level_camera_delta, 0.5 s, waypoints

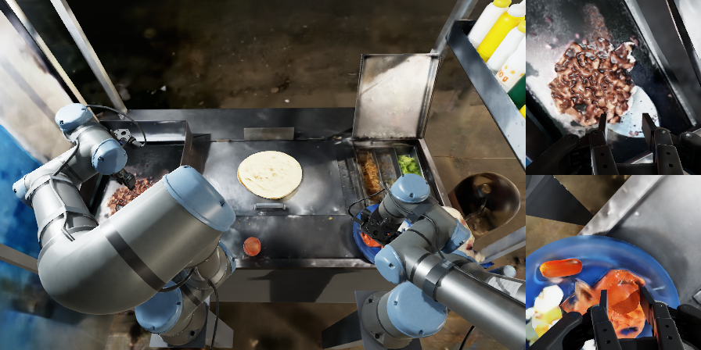R 345 898 354, 0 100 0, -73 0 68, 38. L -464 785 491, 0 100 0, 86 0 -51, 40. Camera 1181, -2 83 55, 100 2 0

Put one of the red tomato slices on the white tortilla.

R500499500500500500499 L422628504500492499499
